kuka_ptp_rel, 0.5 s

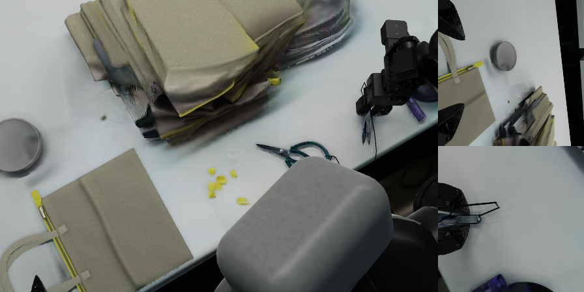R joints 55 -95 -12 -113 -149 22 -43, 210 -389 13, -12 7 -99, -54 -84 0, 16. L joints 33 8 60 -140 1 46 -77, 270 439 213, 75 -33 -58, -39 -92 2, 92. Camera 160 56 1106, 14 -8 -99, -50 -87 0

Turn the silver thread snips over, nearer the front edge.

R: PTP_REL {A1 -0.50, A2 1.01, A3 0.09, A4 -0.23, A5 0.59, A6 0.18, A7 -0.50}
R: GRIP(42.2)
